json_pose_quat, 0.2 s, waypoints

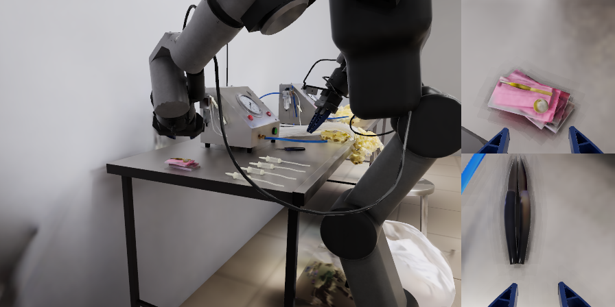R 219 -291 74, 44 30 -85, 56 -83 0, 27. L 425 223 107, 43 -73 -53, -86 -51 0, 39. Camera -117 952 265, 47 -86 -22, -88 -48 0
{"right": {"position": [0.219, -0.291, 0.074], "rotation": [0.082, -0.919, -0.280, -0.264], "gripper": 0.027}, "left": {"position": [0.425, 0.223, 0.107], "rotation": [0.239, 0.760, -0.436, 0.420], "gripper": 0.039}}

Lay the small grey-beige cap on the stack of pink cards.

{"done": true}
